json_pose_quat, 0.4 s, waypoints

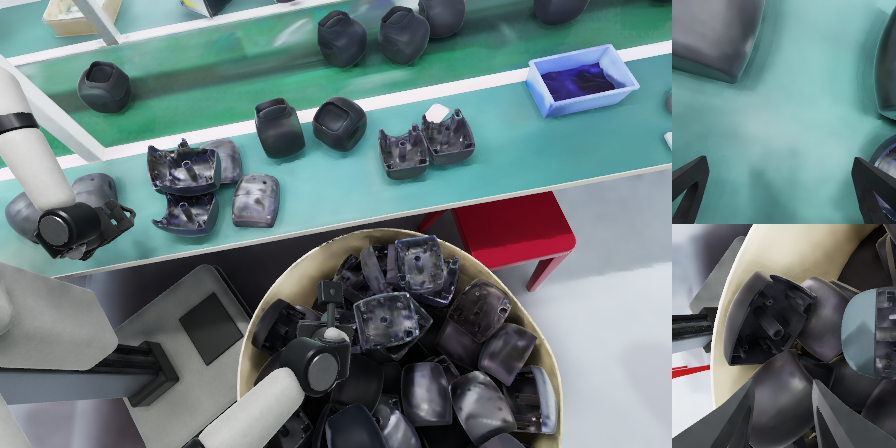R 364 -335 9, -18 52 -84, 69 -54 -48, 36. L 176 111 65, 30 49 -82, 95 -18 25, 90. Camera 408 -480 752, 18 36 -92, 77 -63 -10
{"right": {"position": [0.364, -0.335, 0.009], "rotation": [0.284, -0.877, -0.388, -0.025], "gripper": 0.036}, "left": {"position": [0.176, 0.111, 0.065], "rotation": [0.086, -0.711, -0.635, -0.290], "gripper": 0.090}}

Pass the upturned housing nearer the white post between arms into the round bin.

{"right": {"position": [0.364, -0.336, 0.009]}, "left": {"position": [0.118, 0.194, 0.083], "rotation": [0.197, -0.771, -0.531, -0.290]}}
